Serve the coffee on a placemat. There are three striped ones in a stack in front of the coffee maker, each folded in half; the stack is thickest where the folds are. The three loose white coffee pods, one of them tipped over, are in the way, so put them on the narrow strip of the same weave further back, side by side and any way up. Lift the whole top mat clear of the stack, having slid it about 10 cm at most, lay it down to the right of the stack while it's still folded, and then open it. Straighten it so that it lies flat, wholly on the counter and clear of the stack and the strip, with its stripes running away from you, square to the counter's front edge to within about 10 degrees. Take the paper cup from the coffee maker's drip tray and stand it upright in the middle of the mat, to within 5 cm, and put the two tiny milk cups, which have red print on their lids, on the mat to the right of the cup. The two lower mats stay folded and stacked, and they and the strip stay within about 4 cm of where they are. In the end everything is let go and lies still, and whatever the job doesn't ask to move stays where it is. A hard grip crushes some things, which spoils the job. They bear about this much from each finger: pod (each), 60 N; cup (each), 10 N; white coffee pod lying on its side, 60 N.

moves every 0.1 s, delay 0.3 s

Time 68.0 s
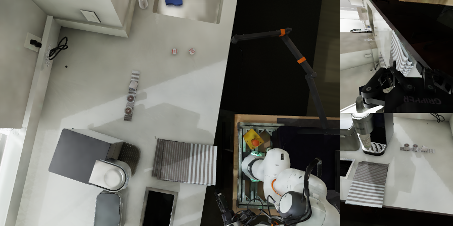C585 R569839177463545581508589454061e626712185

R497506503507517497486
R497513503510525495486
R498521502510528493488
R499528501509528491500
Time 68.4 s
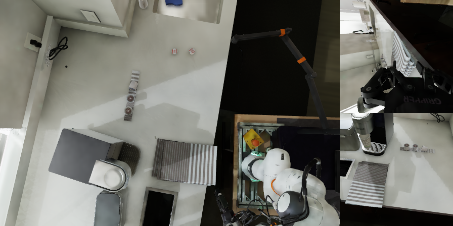C585 R569836178466541585504590458058e619713186

R501527500508521493500
R500500500500500500500
R500500500500500500500
hold
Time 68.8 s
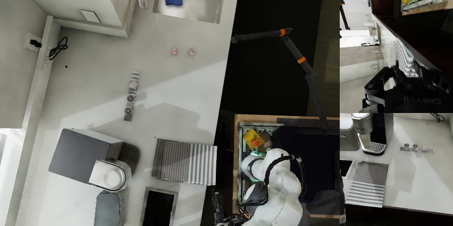C585 R567837180484538591499592462047e599718188

hold
hold
R501502501
R501503501500500500500
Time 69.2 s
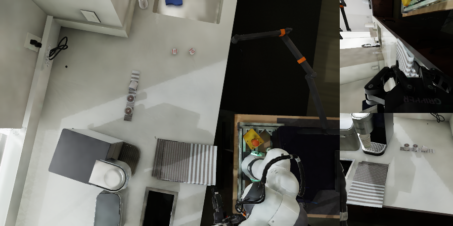C585 R567837180485537591499592462047e597719189

R502506501501503499500
R503510501501505498500
R503513501501507497500
R504515499502509497500
R504514498502509497500
R505513497502508497500
R505510497502507497500
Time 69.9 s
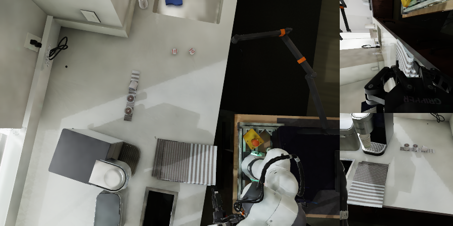C585 R567839181488538592499592462047e595720189

R505507498503506498500
R505505498503505499500
R505503498503504499500
R505502498503503499500
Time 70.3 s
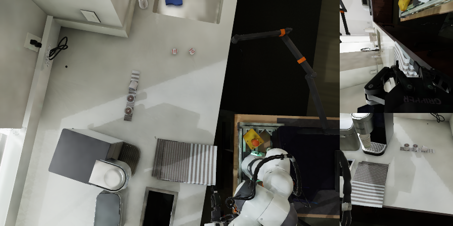C585 R567842181493538592499592462047e590722189

R504502499503503499500
R504502499502503499500
R503502499
R501501499
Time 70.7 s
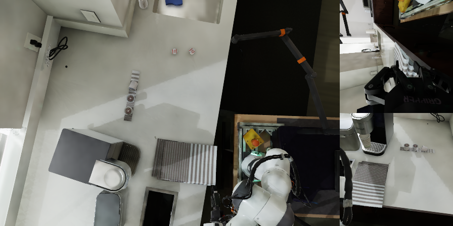C585 R567842180495537593499593463047e588724189

R500500500
hold
hold
hold
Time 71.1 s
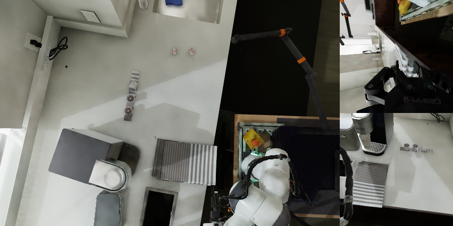C585 R568843180497536593499593464047e586725188

hold
R500501506
R499503512
R499505519
R499508525
R498509526
R496510525498498502500
R495508519498497502460
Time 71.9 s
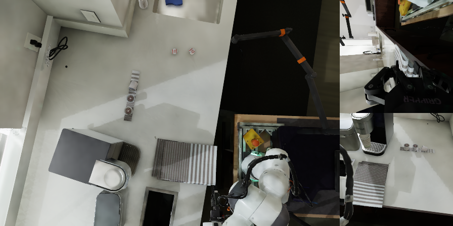C585 R569843182499534594499594466047e585726189

R494505513498497502460
R494503509498497502460
R494503506497497502467
R494503506497497502477
